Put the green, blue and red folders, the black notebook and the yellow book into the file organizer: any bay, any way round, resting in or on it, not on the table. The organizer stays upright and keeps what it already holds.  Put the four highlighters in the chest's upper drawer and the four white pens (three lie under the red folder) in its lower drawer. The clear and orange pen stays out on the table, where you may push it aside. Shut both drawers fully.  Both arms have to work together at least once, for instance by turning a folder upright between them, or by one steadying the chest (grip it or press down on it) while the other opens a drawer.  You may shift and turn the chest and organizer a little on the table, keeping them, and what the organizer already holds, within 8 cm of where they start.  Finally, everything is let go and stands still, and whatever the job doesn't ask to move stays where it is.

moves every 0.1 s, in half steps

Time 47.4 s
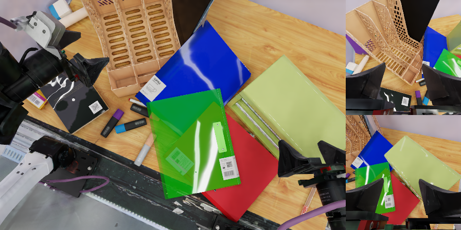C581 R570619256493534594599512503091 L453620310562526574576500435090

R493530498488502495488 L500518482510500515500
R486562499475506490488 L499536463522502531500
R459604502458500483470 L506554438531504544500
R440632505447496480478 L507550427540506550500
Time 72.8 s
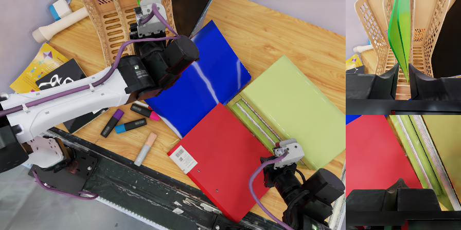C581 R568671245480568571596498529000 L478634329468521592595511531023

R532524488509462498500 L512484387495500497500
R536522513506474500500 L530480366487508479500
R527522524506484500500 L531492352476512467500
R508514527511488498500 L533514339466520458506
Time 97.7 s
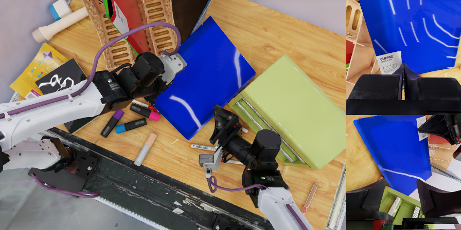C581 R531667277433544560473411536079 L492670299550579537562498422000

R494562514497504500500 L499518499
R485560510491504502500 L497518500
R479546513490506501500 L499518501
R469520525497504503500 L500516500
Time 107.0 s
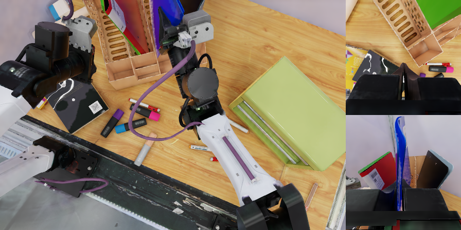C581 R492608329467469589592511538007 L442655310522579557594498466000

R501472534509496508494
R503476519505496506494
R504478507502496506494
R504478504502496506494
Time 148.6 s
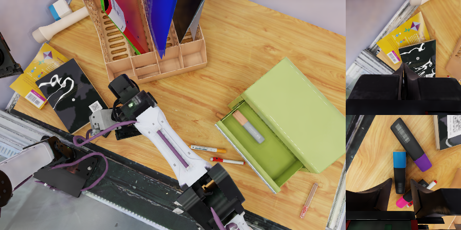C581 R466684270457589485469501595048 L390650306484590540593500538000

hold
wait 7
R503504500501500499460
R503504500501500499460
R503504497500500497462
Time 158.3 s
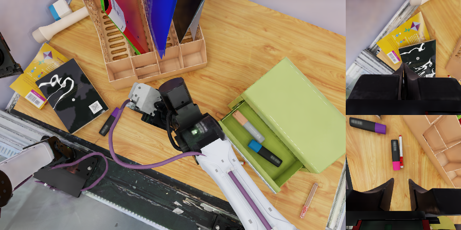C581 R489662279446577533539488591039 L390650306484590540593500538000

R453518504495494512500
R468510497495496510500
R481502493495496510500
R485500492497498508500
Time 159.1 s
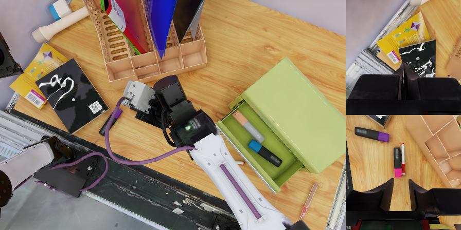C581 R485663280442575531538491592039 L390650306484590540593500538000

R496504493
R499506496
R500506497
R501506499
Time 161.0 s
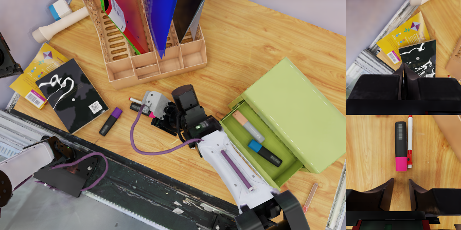C581 R491683276438575522536502593039 L390650306484590540593500538000

R467508511499500499500
R462504515
R464504516
R468504515
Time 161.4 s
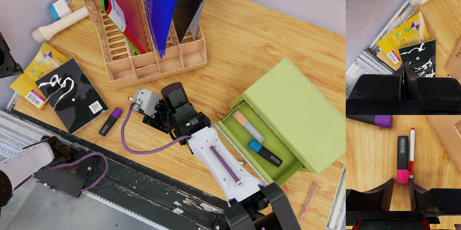C581 R484683278437574522534502594039 L390650306484590540593500538000

R471502515499504496500
R484504509
R498504504499504496500
R508506500498504494500
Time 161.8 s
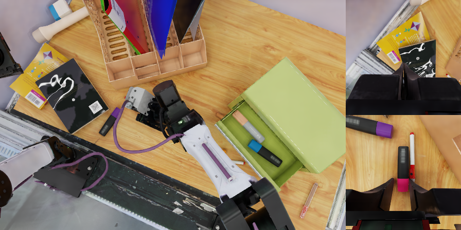C581 R480683279436574522534501594039 L390650306484590540593500538000

R510504502499504496500
R510504502498504494500
R510504502498504494500
R510504502499504496500
R508504500
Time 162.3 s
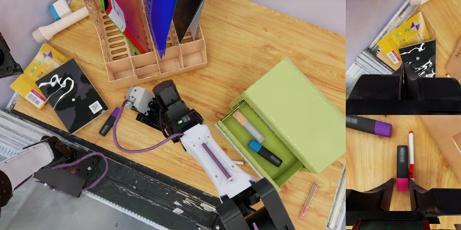C581 R480683279437575522535501594039 L390650306484590540593500538000

R506502500
R506502500
R506502500
R504502499
R504502499
R503502497
R503502497
R503502497
R503502497
R502502496
R502502496
R502502496
R503502497
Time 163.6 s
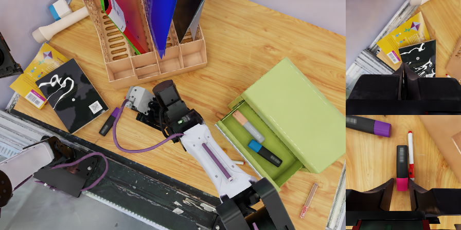C581 R481683280437575523535501594039 L390650306484590540593500538000

R502504496499500499461
R502504496499500499461
R500504494499498499474
R502504496497498500475
R502504496497498500475
R502504496497498500475
R500504494
R499504493
R499504493
R500504494
R500504494
R500502494
R500504494
R500504494
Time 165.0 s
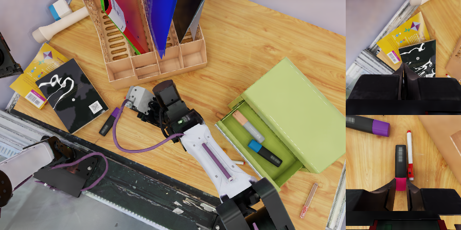C581 R481683280438575523535500594025 L390650306484590540593500538000

R499504496
R508482485495500497490
R520460474489500494490
R541424468489504491490
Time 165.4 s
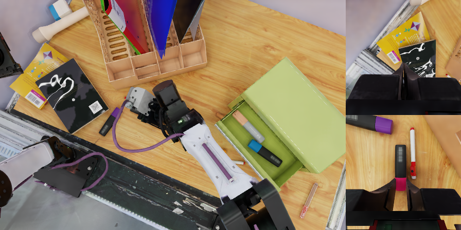C581 R482683277440578519534504594025 L390650306484590540593500538000

R559390467494510490490
R585362469503516489490
R606342478515524490490
R623344473518528490490
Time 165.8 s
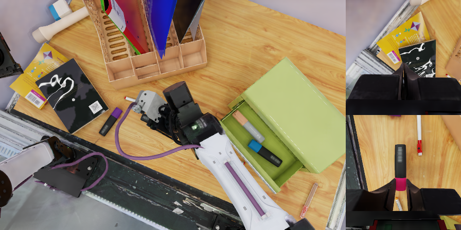C581 R494667268446583516540509591025 L390650306484590540593500538000

R635362460515528487490
R639382451509528484490
R638392447507526481490
R639396448507524481490
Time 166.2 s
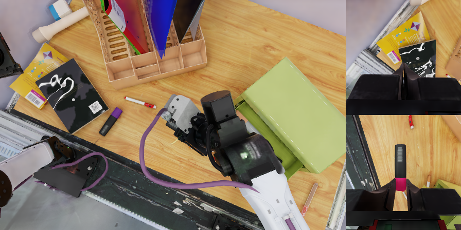C581 R514649258454586522553506585025 L390650306484590540593500538000

R639392454508524482490
R638382471516524488490
R635374487522524491490
R636406526526528499490
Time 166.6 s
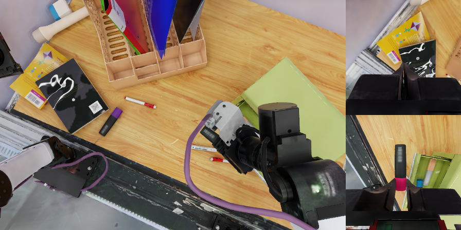C581 R536635252463589528566504575025 L390650306484590540593500538000

R635440562527532503490
R597504579525524504490
R562548584525514504490
R523572568524502500490
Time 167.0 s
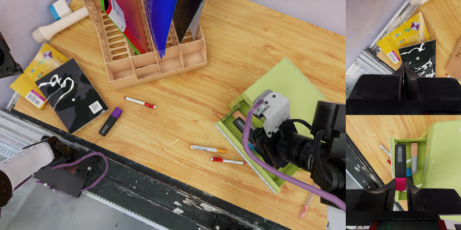C581 R551637256466588534577506564025 L390650306484590540593500538000

R507582553523498498490
R506564546524498497490
R505546544524498497490
R506516546526498496490
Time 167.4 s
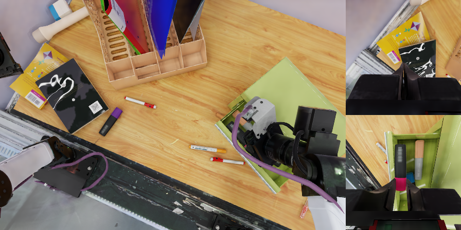C581 R551648255464588532577507564025 L390650306484590540593500538000

R506510540520500495490
R509514535517500495514
R510516532514500495507
R510516532514500495506
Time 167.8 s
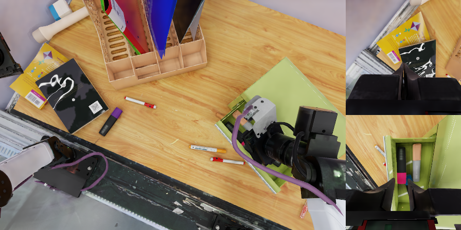C581 R551648257464586535576506564033 L390650306484590540593500538000

R509516525512500495500
R510516526510500494500
R510516526510500494500
R510516526510500494500
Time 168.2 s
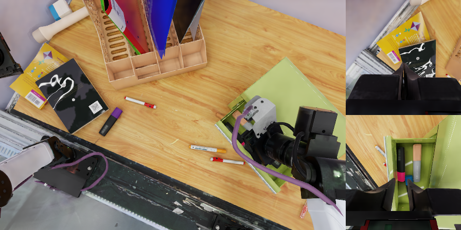C581 R551648257464586536576506564032 L390650306484590540593500538000

R511516525510500494500
R511516525510500494500
R511516525510500494500
R511516525510500494500
R510516526510500494500
R510516526510500494500
R510516526510500494500
R511516525510500494500
R509492510503504495500
R506468498498508494500
R484434509502524496500
R464398526509538498500
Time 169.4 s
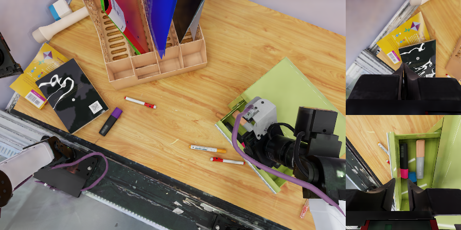C581 R549645254465588532579509561032 L390650306484590540593500538000

R417416558521554503494
R384448571525566507494
R362490567522572510492
R354506568522576513495
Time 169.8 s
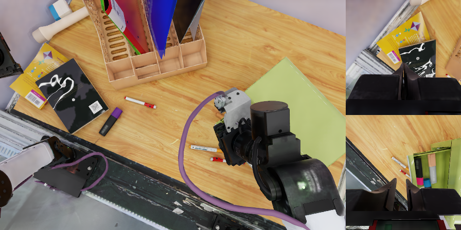C581 R529641256471588537588510547025 L390650306484590540593500538000

R356518570522578515493
R356522572520580517495
R353522572520580517493
R349516571522578518495
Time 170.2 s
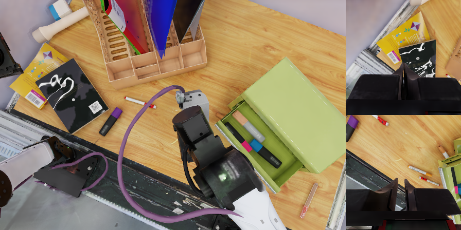C581 R507651256482591538597510521017 L390650306484590540593500538000

R343502576526576520493
R335492580531576523495
R337490576530574522494
R339496569527574521500
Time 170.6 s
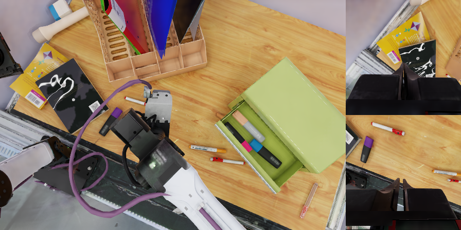C581 R482657260491590542599512495009 L390650306484590540593500538000

R348500561523568520500
R357502556520564517500
R382496548519552512500
R405490544519544510500
